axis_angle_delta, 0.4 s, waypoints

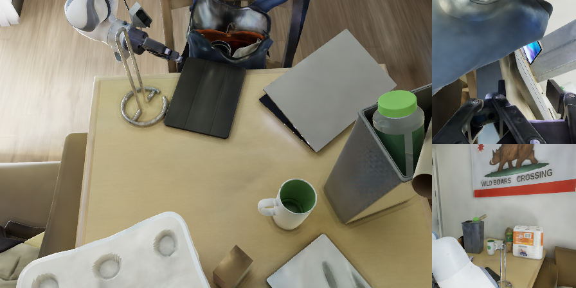R 505 -118 15, 25 96 -8, 46 -4 89, 51. Camera 1281 112 974, -45 -6 -89, -14 99 0

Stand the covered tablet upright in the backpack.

position: 1.7 4.5 -0.6; rotation: 0.25 -0.14 -0.96 1.0; gripper: 5.1
